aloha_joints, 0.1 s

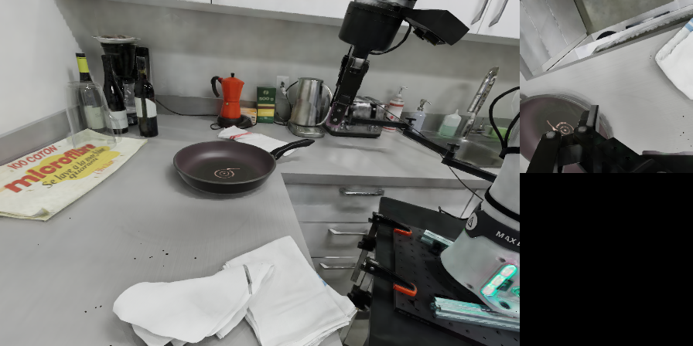R joints 6 -43 13 -158 0 124 7, 344 89 705, 16 -10 -98, -15 98 -12, 88. Camera 281 536 805, 35 -82 -45, -90 -43 9
[0.103, -0.747, 0.231, -2.762, 0.005, 2.163, 0.126, 1.00]

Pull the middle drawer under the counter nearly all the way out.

[0.091, -0.721, 0.227, -2.754, -0.014, 2.146, 0.108, 0.54]
